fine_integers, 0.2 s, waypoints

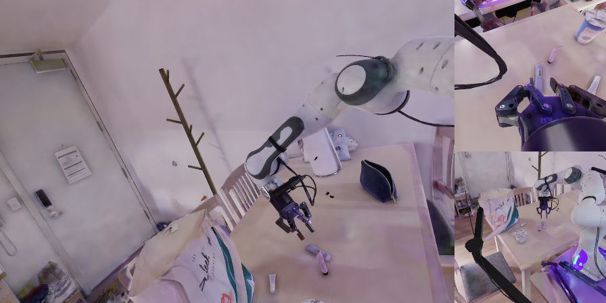R 550 -138 72, -53 36 -77, 55 83 1, 46. Camera 272 528 624, 55 -80 -23, -81 -46 -36
54985,-13847,7189,-7069,-23605,-2710,4561

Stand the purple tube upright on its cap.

56057,-14109,6101,-7444,-23313,-2812,4595
